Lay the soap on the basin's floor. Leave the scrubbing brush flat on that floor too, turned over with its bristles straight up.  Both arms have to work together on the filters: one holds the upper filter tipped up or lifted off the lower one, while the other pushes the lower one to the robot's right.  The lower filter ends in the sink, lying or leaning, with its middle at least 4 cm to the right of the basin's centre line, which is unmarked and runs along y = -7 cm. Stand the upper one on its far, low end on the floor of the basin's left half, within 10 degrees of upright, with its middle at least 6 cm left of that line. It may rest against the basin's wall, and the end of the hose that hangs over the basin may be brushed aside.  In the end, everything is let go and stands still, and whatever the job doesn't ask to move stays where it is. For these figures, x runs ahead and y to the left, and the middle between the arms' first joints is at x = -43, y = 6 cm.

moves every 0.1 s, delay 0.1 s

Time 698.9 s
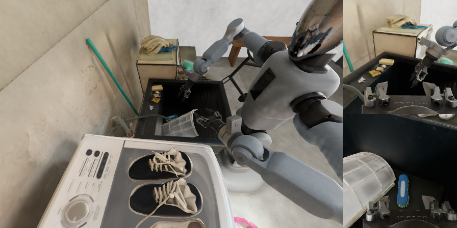C552 R513706444457587475462508592061e610601512 L534639368466537586593502536066e622600237

R497555497503499488500 L492525549499509498500
R498548498503499489500e452501477 L492522543499507499500
R498534501503500492500e461493480 L493516529499505500500
R494520503503500495500 L495511519500503499500
R495508503 L495505508
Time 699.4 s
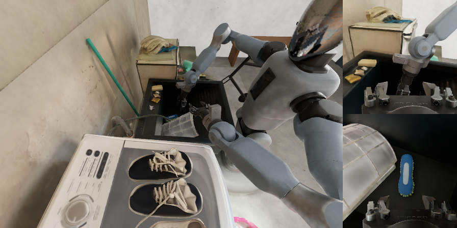C552 R513729442474594478462512592061e588603503 L532649389478538590597500523066e592599244

R498503502 L498502503
R501501501
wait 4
R498508499
R496516496500501500500
R493527493
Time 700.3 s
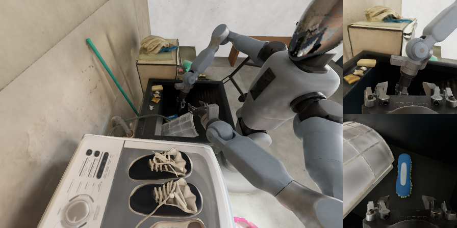C552 R511732442475595479463511592061e584604500 L531650391479538590597500523066e589599245

R490533492500502501500e471506478
R490532494e470503476
R491527498
R489521499
R494520497
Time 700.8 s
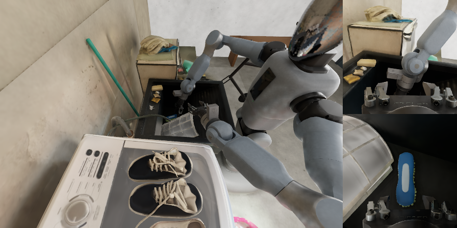C552 R507746438474594479465511593061e574608492 L531650391479538590597500523066e589599245

R496511498500500500460e488500488
R497503500500500500460e491495492
R496498501500500501469
R496498501500500501486
R498498500500500500488
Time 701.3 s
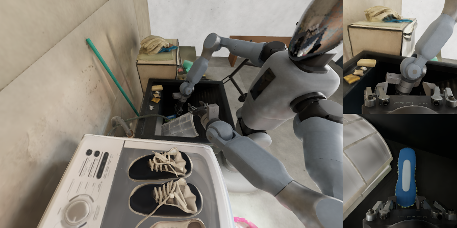C552 R507751437475594479465511593034e570610488 L531650391479538590597500523066e589599245

R498498500500500500488
R498498500500500500488
R498499499
R498499499
hold
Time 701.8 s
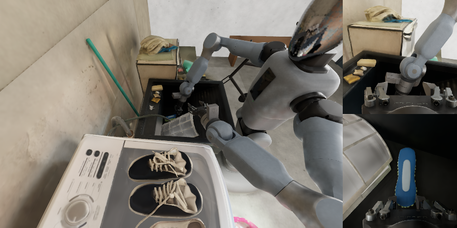C552 R506750437475594479465511593033e570609488 L531650391479538590597500523066e589599245

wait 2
R501491502
R503483504
R505471507499499501490
R508464507499497501490
R509451506498490502490e520461519
